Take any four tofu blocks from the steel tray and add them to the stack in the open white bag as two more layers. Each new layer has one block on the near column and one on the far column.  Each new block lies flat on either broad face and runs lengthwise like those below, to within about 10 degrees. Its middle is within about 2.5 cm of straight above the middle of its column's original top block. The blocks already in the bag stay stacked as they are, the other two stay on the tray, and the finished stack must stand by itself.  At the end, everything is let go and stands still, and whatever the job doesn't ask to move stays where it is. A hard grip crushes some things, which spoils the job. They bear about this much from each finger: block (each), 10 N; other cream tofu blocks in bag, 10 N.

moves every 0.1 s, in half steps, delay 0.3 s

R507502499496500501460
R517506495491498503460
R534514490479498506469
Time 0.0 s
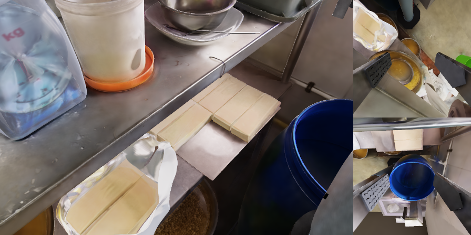C547 R606577412499600497570503571082e657538433 L442589252507600502503501400082e419561213

R547518486471498510482
R557536482463500516492e626538451
R559552478457498518500e640540433
R540576479461504520500
R518594481468506522500
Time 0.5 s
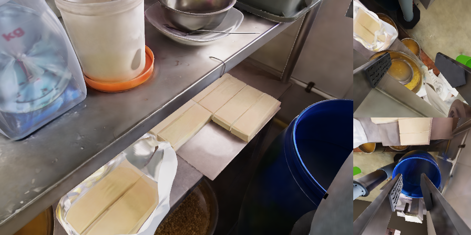C547 R612580410492598481566520573032e670543429 L442589252507600502503501400082e419561213

R495610483477506519500
R478616485482510516500
R465618486487510515500
R458616487490510512500
R451614488493510510500
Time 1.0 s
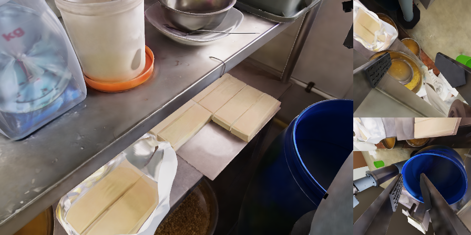C547 R615602407472586456558551564031e696550413 L442589252507600502503501400082e419561213

R445614488495508510500
R441612489495508510500
R439610491494508511500
R439610494494506511500
R439608494493506510500
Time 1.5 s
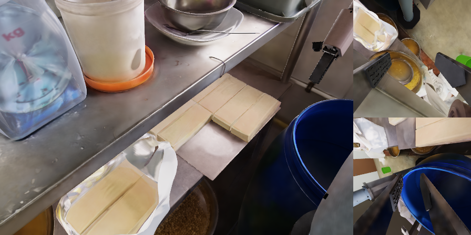C547 R602632406458579456555561557031e697550412 L442589252507600502503501400082e419561213

R445588497488504508500
R453572497486500508500
R470542498484496507500
R485520498484494504500
R493506498491496503500
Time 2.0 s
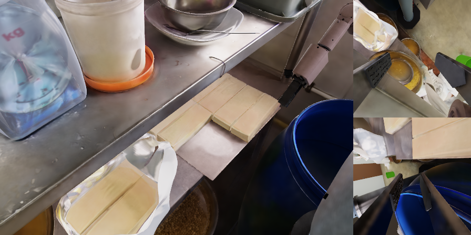C547 R587657408448573455550569553030e685557423 L442589252507600502503501400082e419561213

R495500494
R499498493
R499498493
R497498494
R497498494
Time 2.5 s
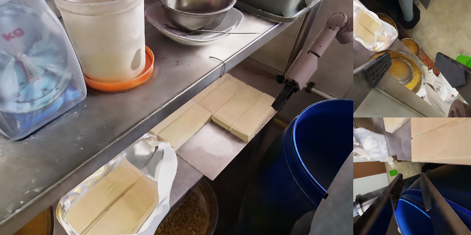C547 R585661409447568449547573550030e678564426 L442589252507600502503501400082e419561213

R499498496
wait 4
R499500499e500502500
R494498497503496503500e497506500
R490498495504490507500e494510503
R485498492507484510500e491516503
R481498488509480513500e489520502
R479496487512476516500e489524502
R476496486515474519500e487528501
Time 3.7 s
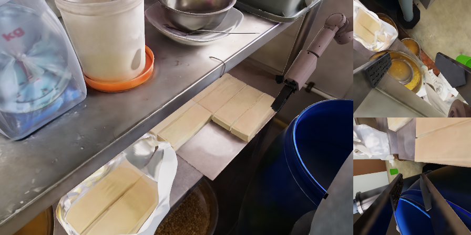C547 R583660408448567447541574553030e678565426 L442589252507600502503501400082e419561213

R474498486518470519500e487534501
R473500489519468520500e486540500
R473502492520466525500e486542497
R475504493522466526500e487544495
R476506498525468526500e488546492
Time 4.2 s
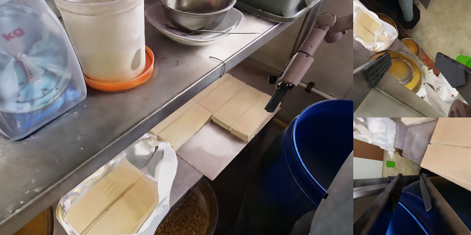C547 R577660405450566444515570570030e675572427 L442589252507600502503501400082e419561213

R480508505526468525500e490548490
R484512512527468524500e491550487
R487514518530470524500e493552484
R492516524530472524500e496552481
R498520530530474521500e499550479
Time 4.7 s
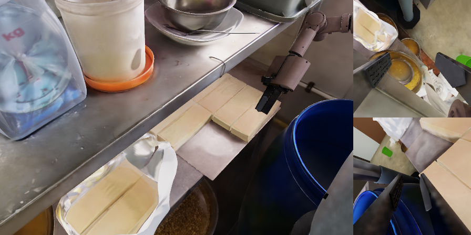C547 R571661406452568444476551583030e672583425 L442589252507600502503501400082e419561213

R504522537530476518500e499550476
R513524543531478515500e502548473
R521526549531482512500e507544472
R528526553531484510500e508542471
R536526554530486505500e511540471
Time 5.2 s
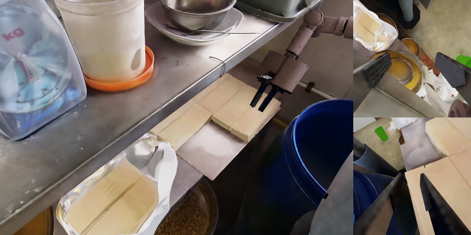C547 R570665414452574452447518583030e671596420 L442589252507600502503501400082e419561213

R543526555528488504500e512536469
R552526556527490502500e515532469
R558526553526494498500e517528471
R560524550523494495500e515524472
R562520546520494495500e514520474
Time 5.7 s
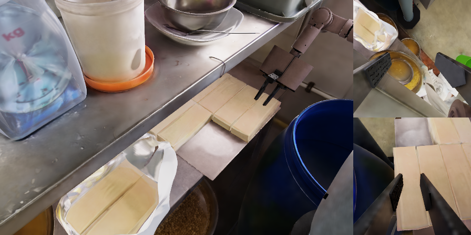C547 R579671428452581467434492575030e673606413 L442589252507600502503501400082e419561213

R561516542517496495500e515518475
R558514536514498495500e515514478
R551512529512500495500e512510481
R543510523510500493500e510508485
R532506517506500495500e507506490
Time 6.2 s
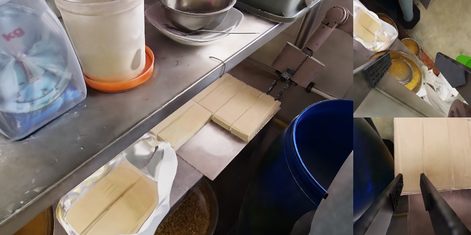C547 R594675440457588480429480568030e677611406 L442589252507600502503501400082e419561213

R519502509503500497500e503504494
R508502503e503502497
hold
hold
hold
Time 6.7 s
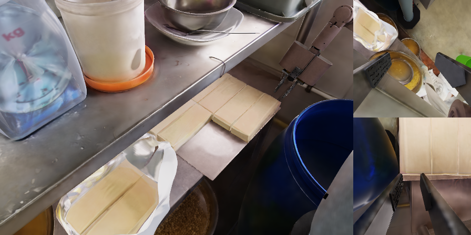C547 R602677444460591486428479566030e679613404 L442589252507600502503501400082e419561213

hold
R497508508
R494516517499500499500
R492534521494500497500
R492550524492500497500
R486542508494502497500
R479526489
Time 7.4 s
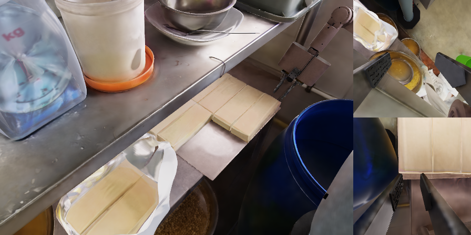C547 R602680446461591485428480566030e677613404 L442589252507600502503501400082e419561213

R477512478
R477506472497500500500
R465502459496498498500
R455500446496500496500
R444500437496498496500
